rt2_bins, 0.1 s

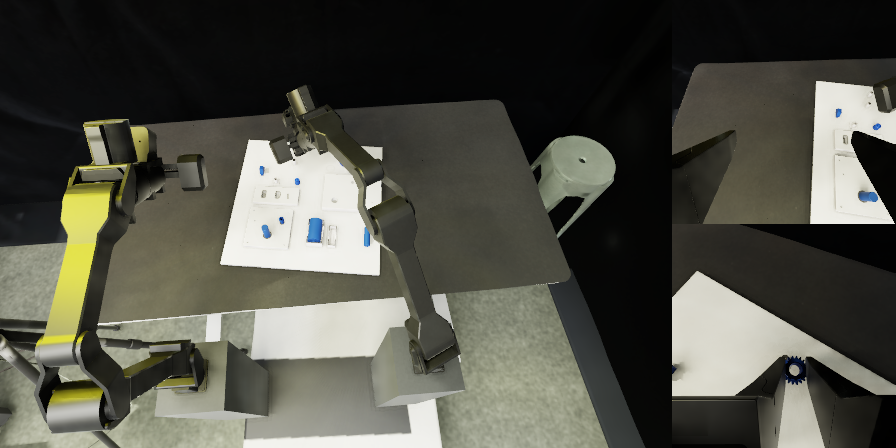R 558 -9 61, 54 23 -81, 39 -92 1, 12. L 352 246 265, 75 -1 -66, -2 -100 -1, 86. Camera -115 -49 865, 47 -3 -88, -8 -100 0

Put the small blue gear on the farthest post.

0 129 129 127 128 128 128 255 128 128 128 128 128 128 0
